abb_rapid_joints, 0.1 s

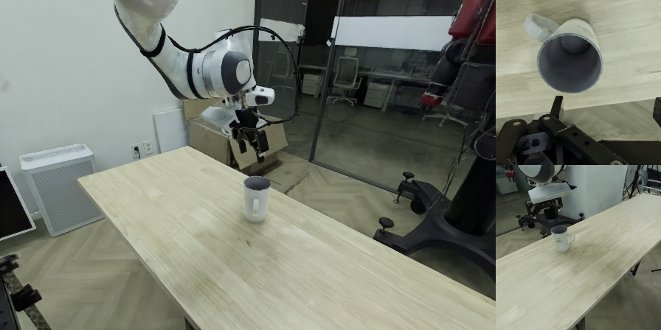R joints 3 42 5 -89 -18 141 34, 748 76 193, 19 -10 -98, 26 97 -5, 88. Camera 222 -335 513, 69 56 -46, 65 -76 4
MoveAbsJ [2.9,41.9,5.3,-88.8,-17.7,140.6,33.9], vmax, fine, tool0;
g_MoveTo 87.9;

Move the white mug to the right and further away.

MoveAbsJ [2.3,37.1,6.6,-93.0,-16.5,137.6,33.0], vmax, fine, tool0;
g_MoveTo 88.2;
